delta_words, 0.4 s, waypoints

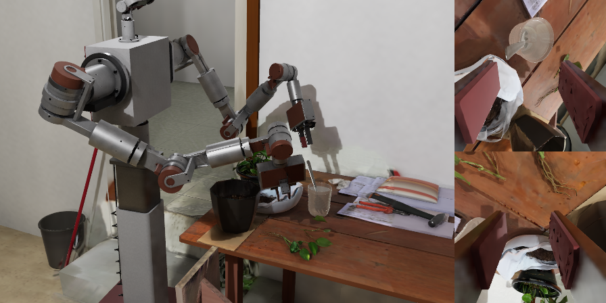R 192 761 1648, 13 91 39, -98 18 -10, 30. L 315 687 1984, 19 84 -50, 28 -54 -79, 42. Camera 940, 0 34 94, 100 0 0

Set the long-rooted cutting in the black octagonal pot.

R down 124 away 2 tipnear 24 ccw 23 tipright 10 open 1 L right 0 tipaway 0 open 1
